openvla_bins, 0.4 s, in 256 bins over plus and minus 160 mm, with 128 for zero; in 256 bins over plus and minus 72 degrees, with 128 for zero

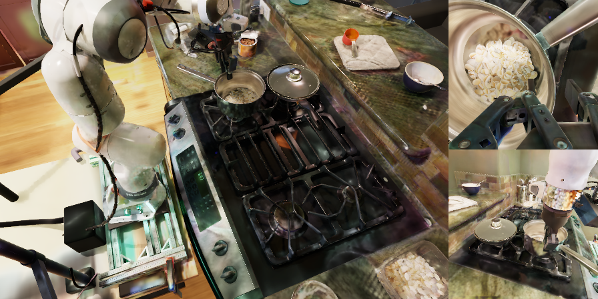R 9 -280 1050, 10 73 68, -48 -56 67, 40. Camera 840, 0 -57 -82

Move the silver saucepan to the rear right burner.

128 128 128 128 128 128 0
